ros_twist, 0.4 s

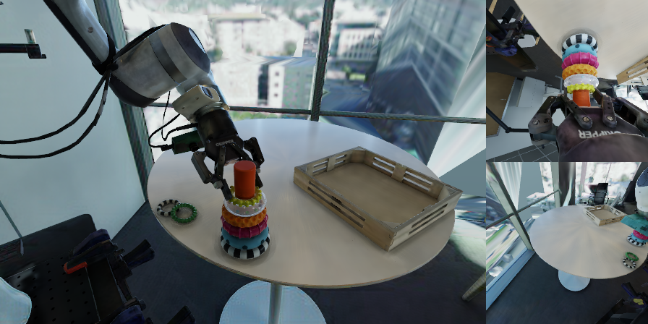R 445 -131 137, -9 -76 -64, 99 -11 -1, 65. Camera 202 -436 416, 54 69 -49, 78 -62 0

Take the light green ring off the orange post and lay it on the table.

twist: {linear: {x: 0.002, y: -0.002, z: 0.059}, angular: {x: 0.00, y: 0.00, z: 0.00}}
gripper: {position: 0.044}
